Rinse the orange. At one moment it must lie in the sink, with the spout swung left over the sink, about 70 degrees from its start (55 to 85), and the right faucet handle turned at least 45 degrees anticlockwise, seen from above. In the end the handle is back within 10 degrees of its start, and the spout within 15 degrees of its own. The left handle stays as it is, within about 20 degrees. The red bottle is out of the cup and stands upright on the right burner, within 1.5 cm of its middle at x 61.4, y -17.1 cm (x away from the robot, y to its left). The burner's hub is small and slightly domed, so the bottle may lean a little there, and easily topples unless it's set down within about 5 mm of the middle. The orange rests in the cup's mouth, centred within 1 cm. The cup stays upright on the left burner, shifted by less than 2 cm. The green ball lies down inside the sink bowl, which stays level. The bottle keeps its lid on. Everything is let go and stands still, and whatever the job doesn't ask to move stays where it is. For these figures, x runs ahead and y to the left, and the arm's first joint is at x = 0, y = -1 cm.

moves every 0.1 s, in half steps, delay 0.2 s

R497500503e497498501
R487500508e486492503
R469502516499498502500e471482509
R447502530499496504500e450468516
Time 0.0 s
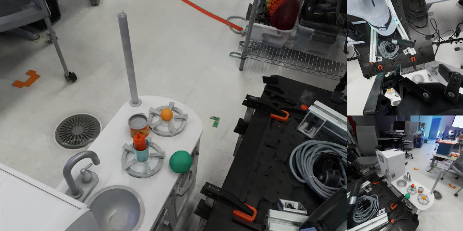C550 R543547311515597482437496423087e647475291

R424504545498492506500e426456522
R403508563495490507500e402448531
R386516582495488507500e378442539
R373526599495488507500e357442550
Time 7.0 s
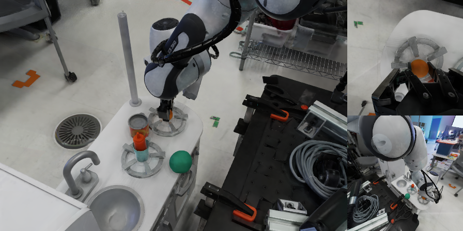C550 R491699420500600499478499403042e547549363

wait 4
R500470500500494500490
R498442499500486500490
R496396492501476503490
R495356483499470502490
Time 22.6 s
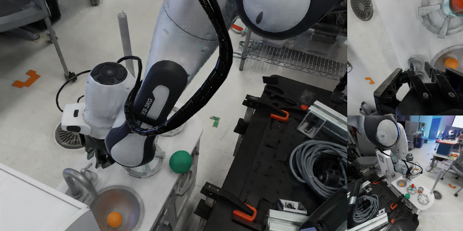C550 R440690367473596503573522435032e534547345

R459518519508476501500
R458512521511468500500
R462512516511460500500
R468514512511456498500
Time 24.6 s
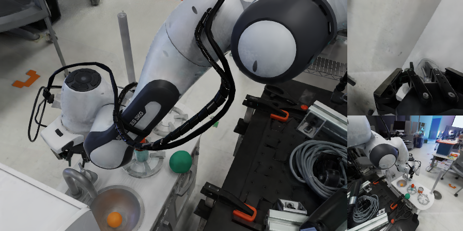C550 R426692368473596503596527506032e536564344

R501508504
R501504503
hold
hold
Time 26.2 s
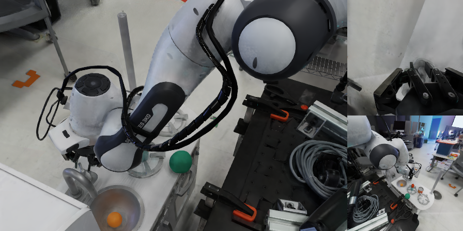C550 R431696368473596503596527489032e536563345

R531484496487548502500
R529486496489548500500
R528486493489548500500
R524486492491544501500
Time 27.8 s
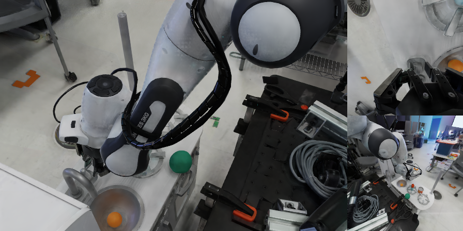C550 R437695365473596501575521437032e534555344

R507486505502506501500
R506490500
R506496500
R504500499
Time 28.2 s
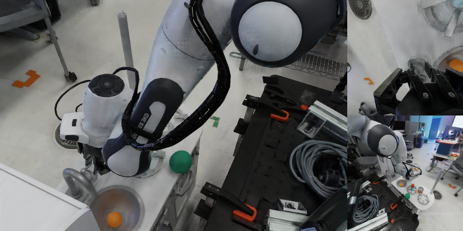C550 R438694366472596503572523435032e533553343

hold
R499504497
R498502499
R496502499
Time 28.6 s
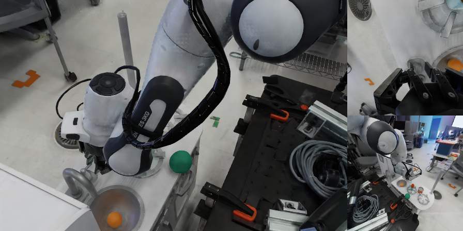C550 R439693366473596503572522434032e533551343

R496502499
R496502499
R496502499
R496502499
R496502499
R495478507
R493456514
R505412510
R524378504
R531352484492496493483
R536336464485492488483
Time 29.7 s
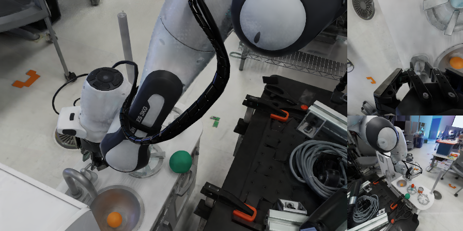C550 R436686367471596504572525435032e534545344

R529350425474488484473
R521370395467480480482
R515412386468480482488
R510450389472480484500
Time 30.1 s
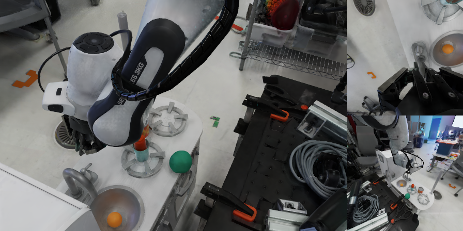C550 R436664359474596494574516435003e536529346

R509478397477482487500
R508494424482486491500
R505518440484488492500
R500542447483488494500
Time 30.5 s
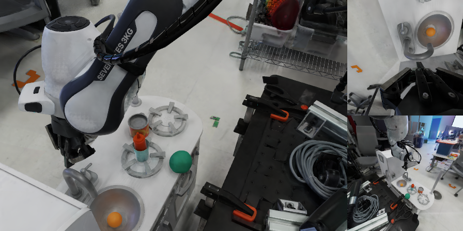C550 R435657342481596481579504439001e538523347

R497550456485490495500
R497570480491492497500
R499582504495494496500
R511564534504496495500
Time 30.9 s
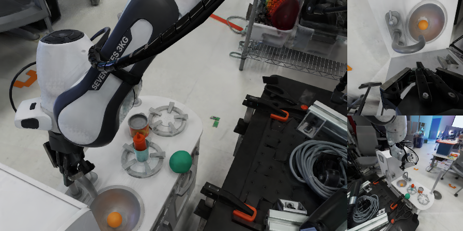C550 R437663334485596475581498442001e537527347

R523544555508496494500
R525520573513496492500
R524506581517494493500
R519498583518494492500
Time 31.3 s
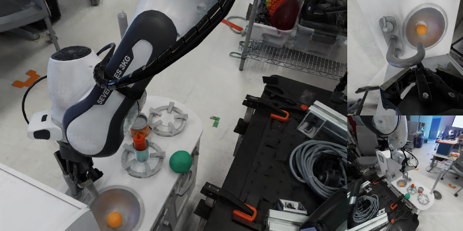C550 R441671338487596476581496441001e536532347

R515494582519494490500
R507492575517494489500
R502490566516494491500
R500492549512494491500
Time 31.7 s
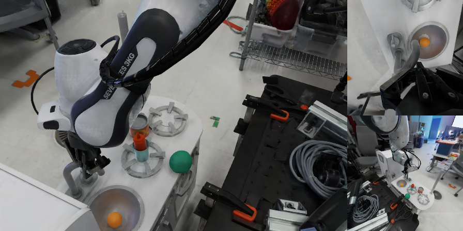C550 R443672349490598483581498441001e536531348

R498494535509494493500
R499496525506494494500
R501498522504496495500
R502498518504496495500
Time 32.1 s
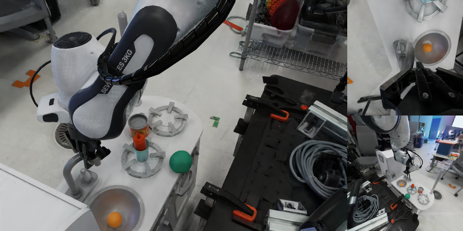C550 R442671354491599486581499441001e536531347

R502500518504496495500
R506482513506496494500
R510462508509496493500
R524438515512496490500
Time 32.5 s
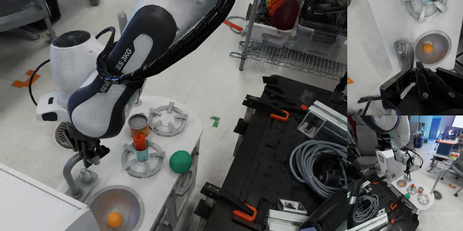C550 R442671354492599486581499442001e536530347

R541418521517498489500
R555430537517500487525
R562450546515500488525
R562472548510500489523
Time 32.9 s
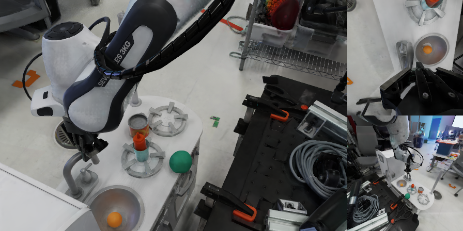C550 R443663357494599492582500443003e536526345

R555488543508500490514
R544494531507500492505
R536494524505500493534
R529494519504500495534
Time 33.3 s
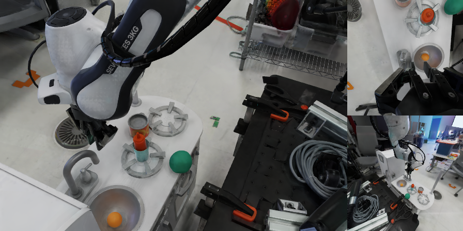C550 R449661364497600497582500443027e538520345

R525492520504500495531
R524492521504500495522
R524494521504500495513
R524494521
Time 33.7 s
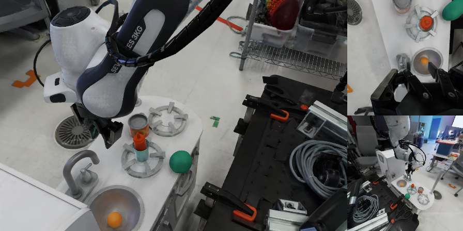C550 R451662366498600498582500443056e538520345

R522494516
R517492511
R517492506
R516492504
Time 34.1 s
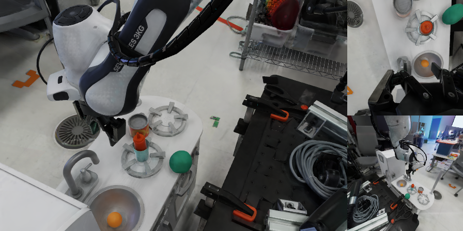C550 R452662368499600499582500443061e538520346

R516492504
R516492504
R514492503
R510492501
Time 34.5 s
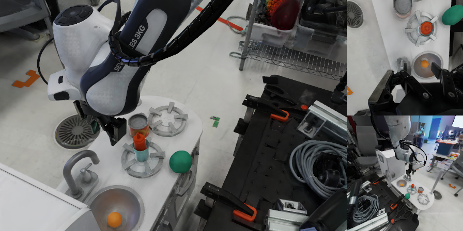C550 R453662369500600500582500443061e538519346

R505494498
R500496494
R498500493
R497502497
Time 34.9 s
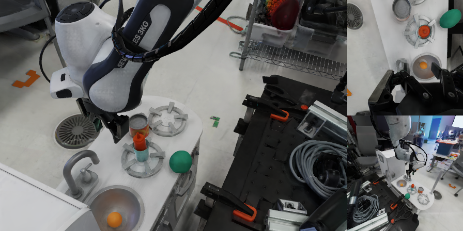C550 R454661369501600500582499443061e539518346

hold
hold
hold
hold
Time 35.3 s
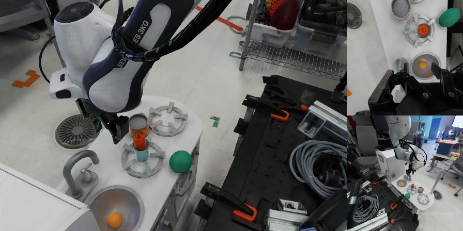C550 R454661369501600499582499443061e539518347

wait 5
R514512509
R529520519498500499500
R550534533497500497500
R565544543
R558542540496498499500
R553550540
R543556539497496503500
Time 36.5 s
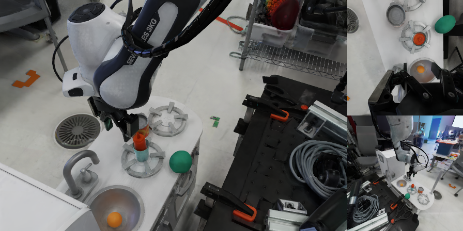C550 R463665374504600498581495441061e541519350

R536560536497494503500
R522548527498494506500
R509548522500494506500
R498546518502494507500
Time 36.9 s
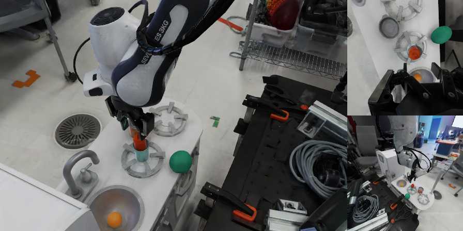C550 R471672379506600495580492441061e543522354

R494544517502494505500
R492544516502494505500
R491540518504494506500
R489536517504496506500
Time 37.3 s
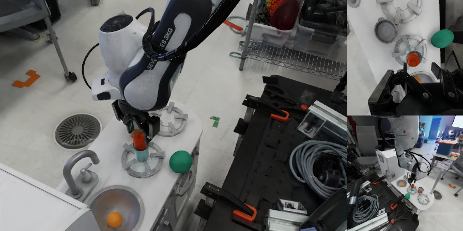C550 R473677380506600494581492441061e543526356

R489534517504496506500
R488532515504496506500
R488532515504494506500
R488530515504494506500
